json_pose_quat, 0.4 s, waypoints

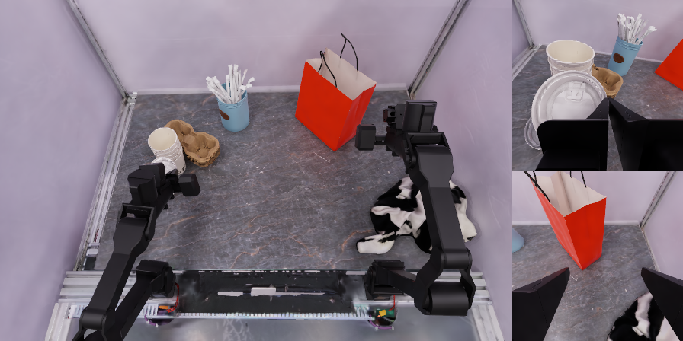R 353 -311 278, 76 -1 -65, -1 -100 0, 86. L 282 267 185, 87 -13 -47, -5 -98 19, 0. Camera -150 0 971, 49 4 -87, 1 -100 -4
{"right": {"position": [0.353, -0.311, 0.278], "rotation": [0.002, 0.907, -0.005, 0.421], "gripper": 0.086}, "left": {"position": [0.282, 0.267, 0.185], "rotation": [0.094, 0.856, 0.029, 0.507], "gripper": 0.000}}

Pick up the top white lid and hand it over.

{"left": {"position": [0.277, 0.256, 0.207], "rotation": [0.130, 0.828, 0.028, 0.544]}}
